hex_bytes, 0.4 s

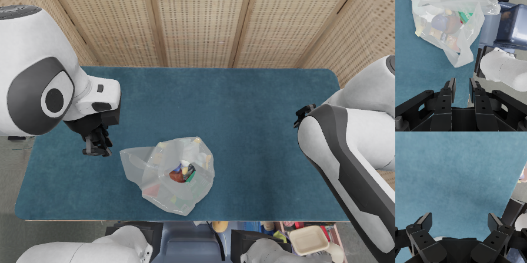R 315 583 196, 0 100 0, 29 0 -96, 85. L -228 522 156, 3 96 -27, 15 -27 -95, 22. Camera 881, 1 94 35, 100 -1 0

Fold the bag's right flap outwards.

9597278688228194FE0039A291B8A3796722558FFF
